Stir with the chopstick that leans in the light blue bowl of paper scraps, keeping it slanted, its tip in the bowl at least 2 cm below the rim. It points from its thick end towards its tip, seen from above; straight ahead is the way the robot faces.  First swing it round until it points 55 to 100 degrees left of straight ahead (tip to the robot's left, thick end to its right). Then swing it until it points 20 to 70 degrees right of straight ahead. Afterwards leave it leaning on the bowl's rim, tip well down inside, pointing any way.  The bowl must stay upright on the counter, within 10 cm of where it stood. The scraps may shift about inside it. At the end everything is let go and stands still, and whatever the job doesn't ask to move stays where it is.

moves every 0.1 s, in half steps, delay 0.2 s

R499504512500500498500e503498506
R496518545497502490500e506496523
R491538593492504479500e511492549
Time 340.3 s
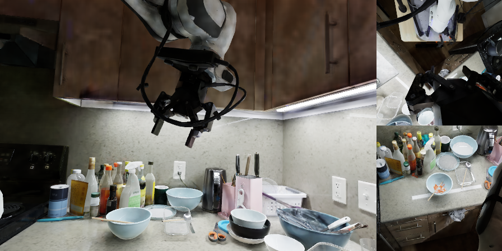C496 R489504357467594488415476546089e432435277

R475562649489506469500e518490579
R449588696490508461500e523492606
R420610727494506458500e523496626
R385626741498506458500e518502639
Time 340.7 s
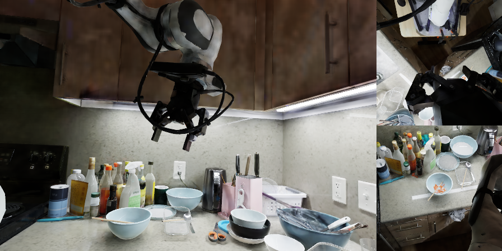C496 R485510374478597488414486549089e433435284

R414592667499504472500e513504605
R390594662506504475500e508510604
R367592660512504481500e504516602
R330596668519504484500e499522607
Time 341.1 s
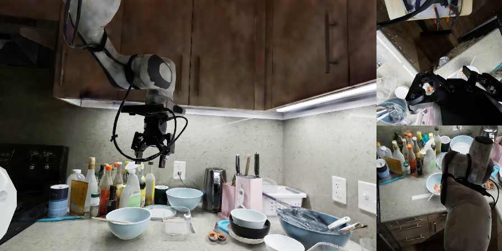C496 R467528404494599488413501549089e435435300

R306596650517502490500e496524605
R325584618514502497500e495524593
R379556580510502499500e499520568
R445526550506504499500e502514542
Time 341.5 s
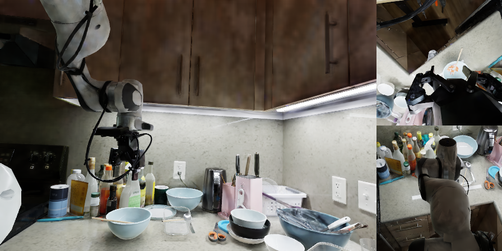C496 R438543425500600497413501550089e434437312

R489504531
R508494521
R512490517
R509494513
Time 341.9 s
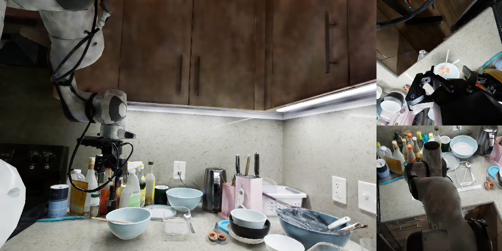C496 R430547430499600499414499550089e434439317

R507496511
R505498510
R503498506
hold
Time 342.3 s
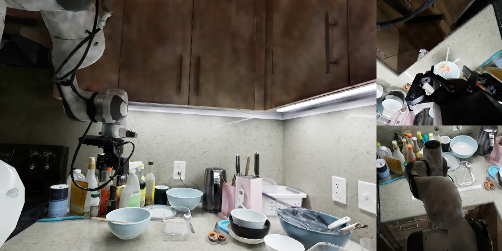C496 R431546431500600500414500551089e434439318

hold
hold
R500500496
R500500496
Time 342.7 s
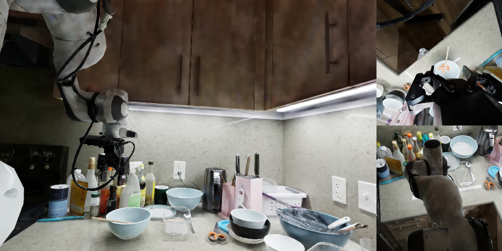C496 R431547432500600500414500551089e434439318

R500500496
R500500496
R500500496
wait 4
R494528497500500500486
R485556493500500500486
R483568492500500500489
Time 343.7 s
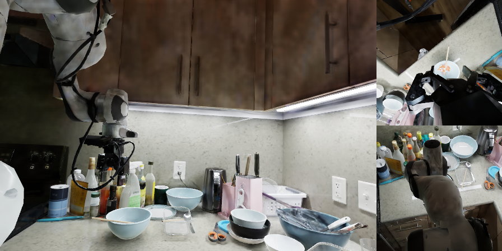C496 R431547432500600500414500551086e434439319

R481586494502500500485
R479594494504500500486
R481586496504500500489
R479590494504500500485
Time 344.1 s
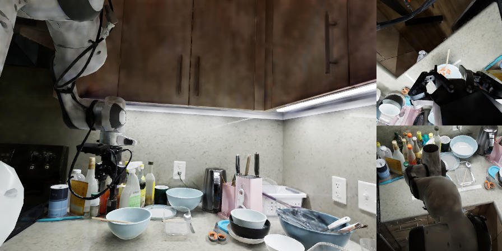C496 R429559430500600498414501551061e435441323

R479588494506500499486
R481580496506500499490
R483574496506500499492
R488564497504500502493
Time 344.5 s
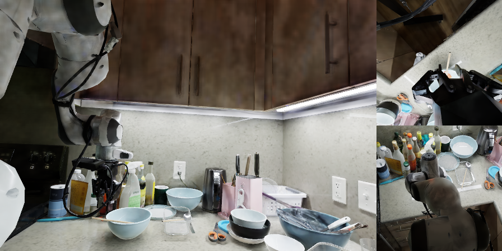C496 R427569430500600498414501551046e436443328

R492550497504500502492
R496538498
R498528500
R500520500506502499461
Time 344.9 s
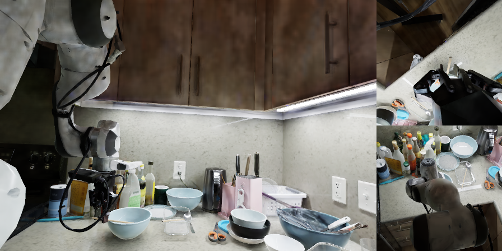C496 R425577429499600497414501551039e436445332

R500514500506502497461
R500510498506500497464
R500506498506500499473
R500504498506500499483
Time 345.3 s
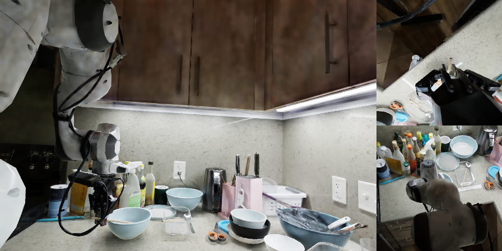C496 R425579429500600497414501552012e437446333

R500504496506500499492
R502502496504500500494
R501500494502500500494
R499482486500500500494
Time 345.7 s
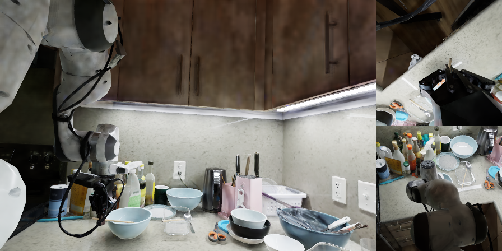C496 R425580430500600500414500551006e436446333

R494466480
R494466482
R494472484
R495480488
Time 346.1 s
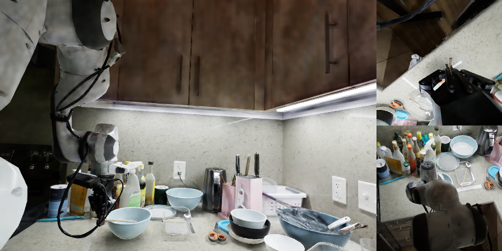C496 R425578429500600501414500551006e436445332

R495488490
R495490492
R495492492
R495490492
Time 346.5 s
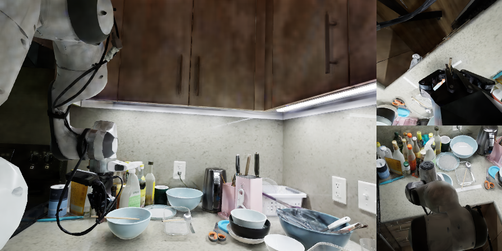C496 R425577428500600501414500551006e435444330

R496492496
R496494498
hold
hold
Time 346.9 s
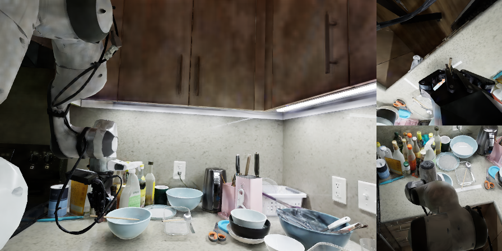C496 R424576427500600500415500552006e435444329

hold
hold
hold
hold
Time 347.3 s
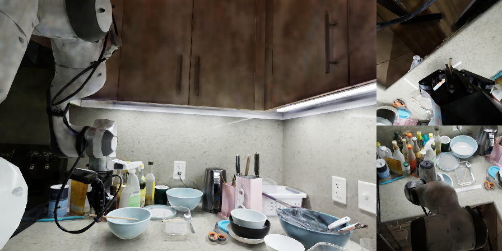C496 R424575427500600500414500551006e435444329

R502502504
R502502504
hold
hold
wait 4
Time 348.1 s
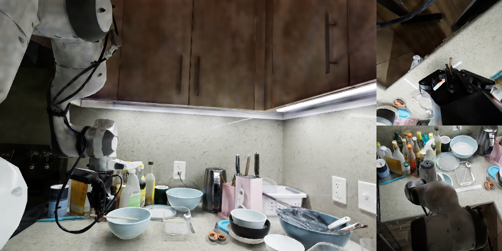C496 R424575427500600500414500551006e435444329

R512502495500488500494
R525502487500478500494
R544502479500464500494
R558502472500456500494
R565502469500450500494
R567498467502448500494
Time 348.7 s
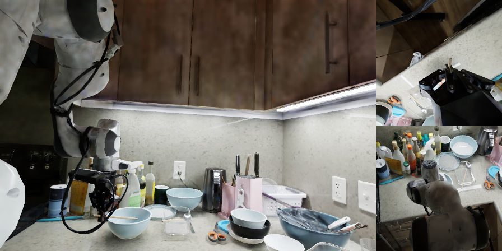C496 R429576427499600499407500538006e437444329

R565494471504446498494
R564492474504446498494
R564492481504444498494
R565492485504444500494
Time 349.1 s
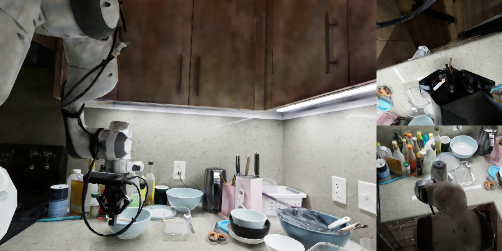C496 R441576425499600498400499508006e440443328

R565492491504444500494
R566492497504446500494
R563492508504446500494
R562494518504446500494
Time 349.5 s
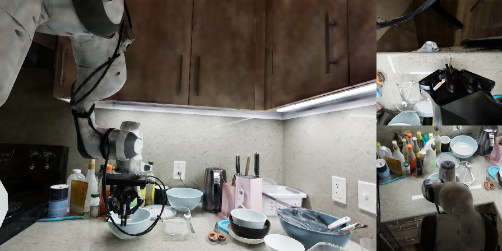C496 R450576424499600498401499483006e442443327

R559496526504444500494
R558500532502444500494
R556502539500444498494
R557504545500444498494
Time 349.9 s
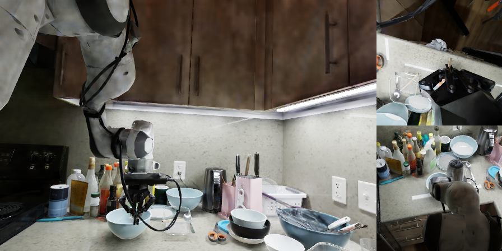C496 R460575426499600500410499456006e446444328

R555504551500444498494
R556506553500444498494
R547506550500452498494
R537506545500460496494
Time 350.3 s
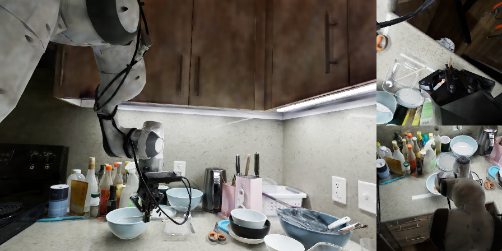C496 R467575432499600500426499433006e450447331

R516506522500482496494
R498504504500500496494
R478502480500522496494
R466500465500538496494
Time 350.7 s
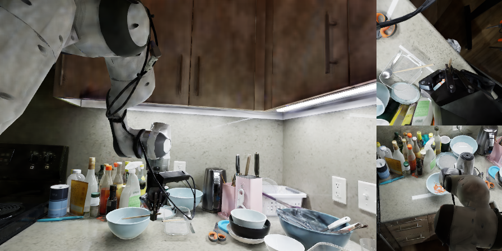C496 R471576436498600500434498425006e453450334

R453498452500550496494
R442494445501556494494
R437490448503558494494
R435488448505560493494
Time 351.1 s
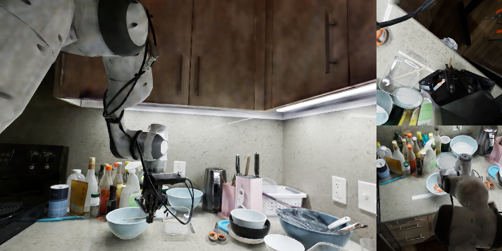C496 R465577431497600497419496441006e450448333

R435488452505560493494
R437490456505560493494
R438490462505560493494
R437492468505560493494
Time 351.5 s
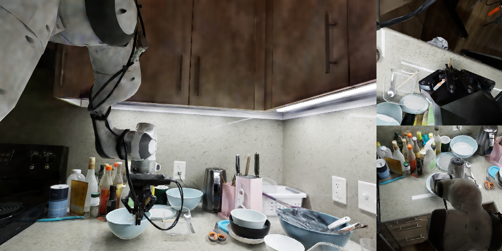C496 R456577427497600497407497462006e446446330

R435492474505560493494
R436492478505562493494
R436492484506562495494
R437492488506562495494
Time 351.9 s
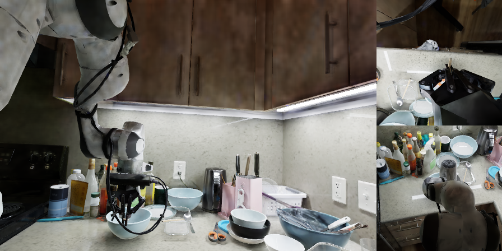C496 R445576424498600497401498490006e442444328

R437494494506560495494
R438494500505560493494
R440494506505560493494
R441494514505560493494
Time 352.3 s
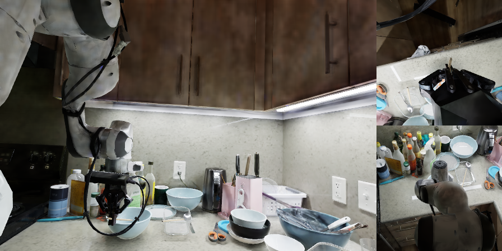C496 R434576424498600497402498518006e439443328

R446494523505560493494
R447496533505560493494
R450500541505560493494
R452504545503560494494
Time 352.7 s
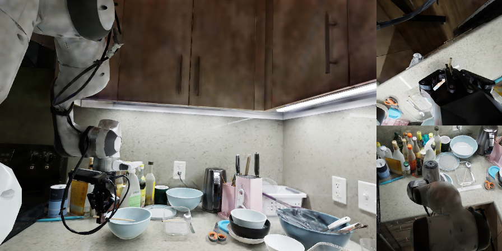C496 R423575427498600498413499549006e436444329

R457508551502558496494
R465510550500554496494
R476510543499542494494
R484512538499536494494
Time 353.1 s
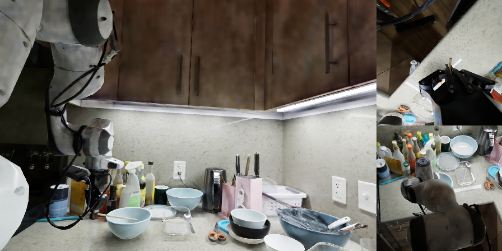C496 R416575432497600500427498569006e434446332

R489512535499532494494
R493512531499528492494
R495510529499524492494
R498508520501518492494
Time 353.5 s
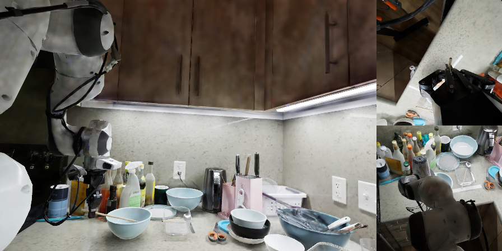C496 R413576437497600499440499580006e433448337

R500508518501516494494
R502510518501516494494
R502510520501516494494
R500512520499516494494
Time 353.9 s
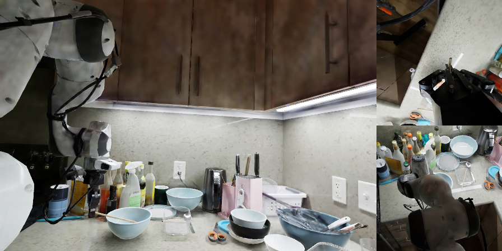C496 R412577439497600500446499584006e433450339

R500510516499512492494
R501508512499510492494
R503506508501506492494
R505504506501504494494
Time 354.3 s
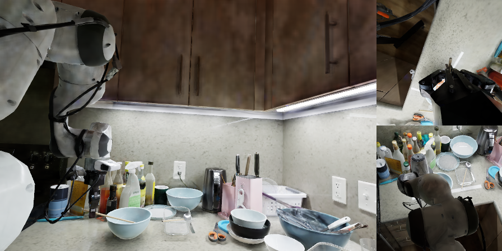C496 R411578441497600499450499586006e433451341

R506502503501504494494
R506502503501504494494
R504502504501504494494
hold
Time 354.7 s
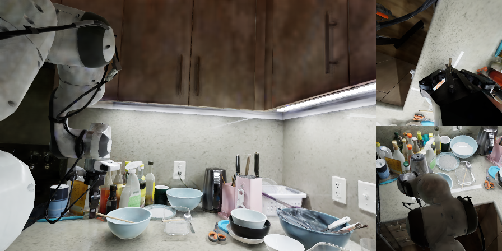C496 R412578441498600499451500587006e432452341

hold
hold
hold
hold
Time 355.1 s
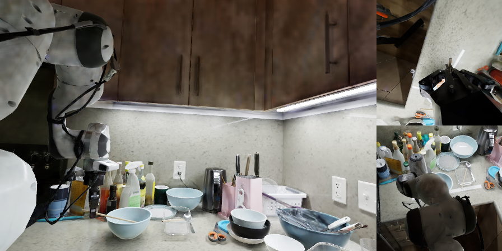C496 R412578442500600500452500588006e431452341

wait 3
R498500500500498500540
R498502500500498500540
R498500500500498500540
R498498500500500500540
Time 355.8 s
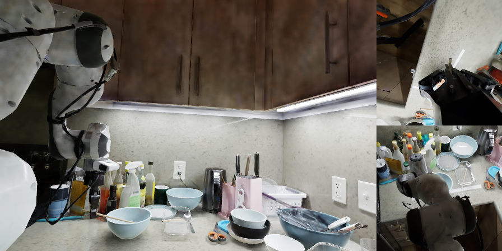C496 R412578442500600500452500588017e431452341

R498472500500500500540
R498448498500500500540
R498402496500500500540
R497364492498500502536
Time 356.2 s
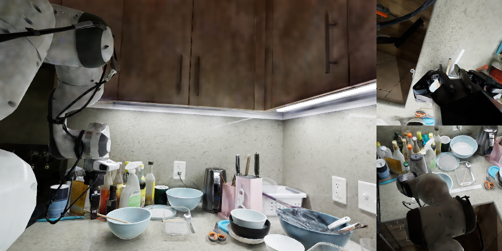C496 R412576443501600500452500588057e431450339

R497336486498498502527
R494326482498498504518
R496376480498498504510
R496428480
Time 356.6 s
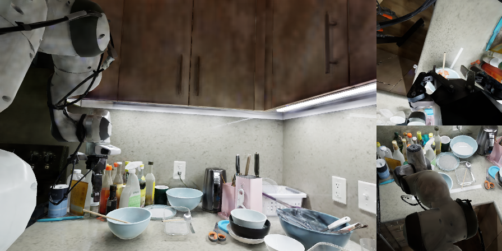C496 R412554444502600501453500588088e431447334

R496476482498498504500
R496500484496496504500
R497506486497496506500
R497504486497496506500
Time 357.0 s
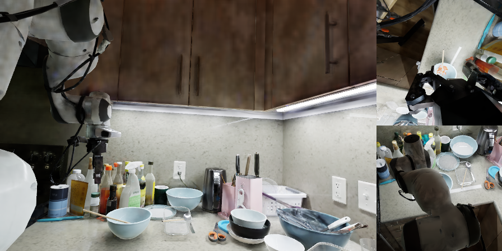C496 R412548443502600501453500588088e431444330

R497504488
R499502490
R499500492
R500498496
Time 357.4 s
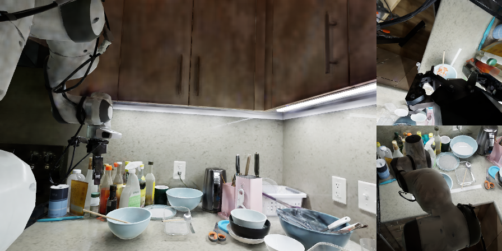C496 R412548442500600500451500587088e431444330

R500496498
R500494498
R500494498
R502496498
hold
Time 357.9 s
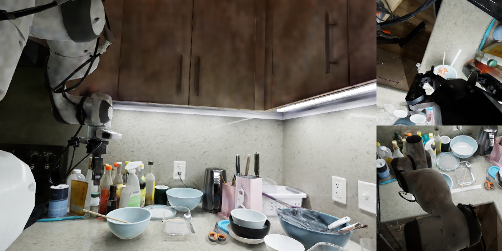C496 R412549442499600500451500587088e431444330

hold
hold
hold
hold
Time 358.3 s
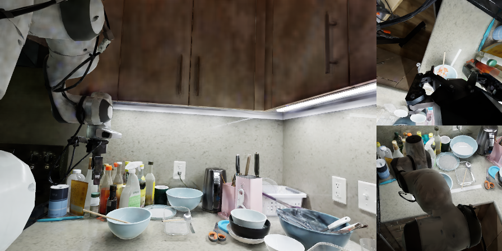C496 R412548441500600500451500587088e431444329

hold
hold
hold
hold
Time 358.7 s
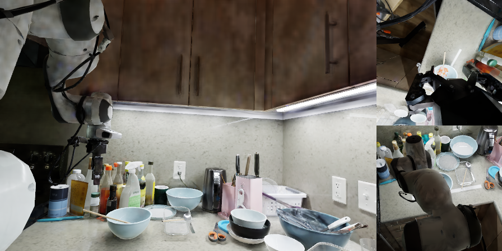C496 R412548441500600500451500587088e431444329

hold
hold
hold
hold
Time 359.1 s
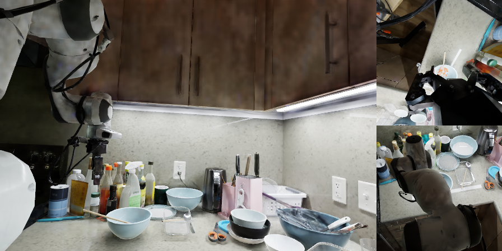C496 R412548441500600500451500587088e431444329

hold
hold
hold
hold
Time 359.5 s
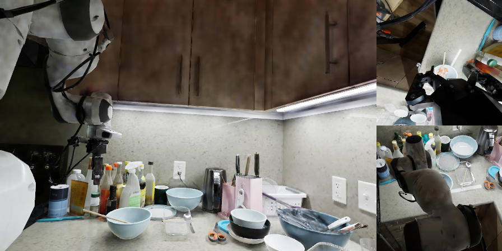C496 R412548441500600500451500587088e431444329

done
